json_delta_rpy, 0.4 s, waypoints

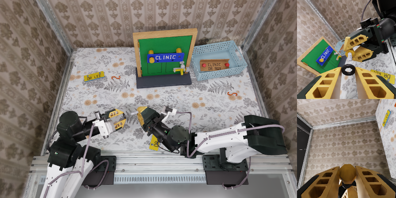R 143 76 283, 70 70 12, 0 17 -99, 24. L 115 143 296, 44 -89 -13, -79 -31 -53, 23. Camera -181 22 950, 49 3 -87, 0 -100 -3

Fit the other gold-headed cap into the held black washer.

{"right": {"position": {"x": 0.2, "y": 1.1, "z": 2.7}, "rotation": {"roll": 0.1, "pitch": -0.2, "yaw": 0.1}, "grip": 0.00}, "left": {"position": {"x": -0.7, "y": -0.5, "z": -0.6}, "rotation": {"roll": 0.0, "pitch": 0.5, "yaw": -0.2}, "grip": 0.00}}
